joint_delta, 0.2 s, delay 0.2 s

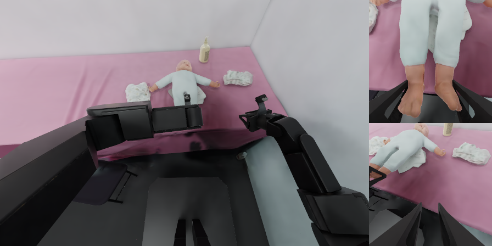R joints 4 28 2 -106 -30 13 49, 514 -254 138, 71 30 -64, 39 -92 -1, 33. L joints 49 -8 -87 89 114 86 9, 545 8 76, 56 7 -82, 12 -99 0, 79. Torso joints 72. Base. Camera 220 24 592, 49 0 -87, -1 -100 0

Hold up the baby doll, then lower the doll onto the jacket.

R500500500500500500500501 L501502497498507506496462 B500500500
